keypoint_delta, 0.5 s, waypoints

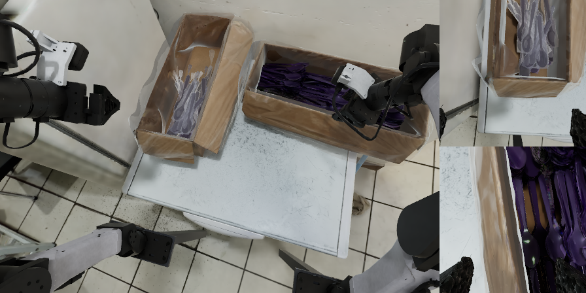R 250 548 289, -37 89 27, 54 -3 84, 63. L -298 365 237, 12 88 46, 97 -1 -23, 94. Camera 745, -11 94 34, 99 12 0

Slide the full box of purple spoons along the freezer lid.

R489514517494493481469499484
